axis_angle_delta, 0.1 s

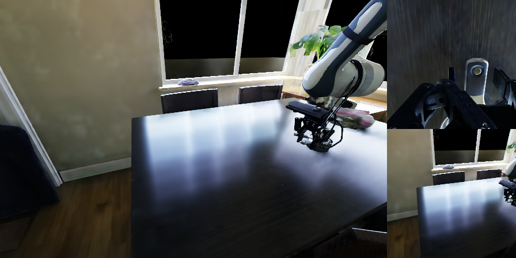R 545 -207 38, 0 1 -100, 99 -17 0, 52. Camera 284 461 382, 79 -42 -45, -47 -88 0

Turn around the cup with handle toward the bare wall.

position: -0.8 0.0 2.7; rotation: 0.14 0.99 0.09 1.5; gripper: 5.2
